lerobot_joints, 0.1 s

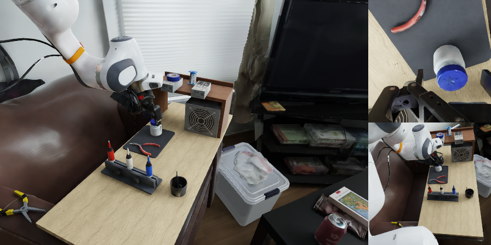R joints 18 45 -18 -107 17 164 16, 696 -23 298, 26 -12 -96, 42 91 0, 78. Camera 45 -392 744, 81 29 -52, 36 -93 4
{"j1.pos": 18.4, "j2.pos": 44.6, "j3.pos": -18.1, "j4.pos": -106.8, "j5.pos": 16.9, "j6.pos": 163.5, "j7.pos": 16.1, "grip.pos": 88}

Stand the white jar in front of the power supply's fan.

{"j1.pos": 17.2, "j2.pos": 48.0, "j3.pos": -17.1, "j4.pos": -103.7, "j5.pos": 17.2, "j6.pos": 164.5, "j7.pos": 16.1, "grip.pos": 88}
